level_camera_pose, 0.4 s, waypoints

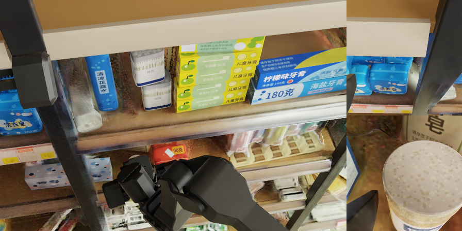R -86 966 469, -27 59 76, 94 -2 35, 59. L -242 446 353, -12 63 77, 99 -1 17, 85. Camera 731, 0 84 55, 100 0 0
R478742367473559576594498535059 L439611338488563577599499517085

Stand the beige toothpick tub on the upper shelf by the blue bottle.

R478742368473559576594498534057
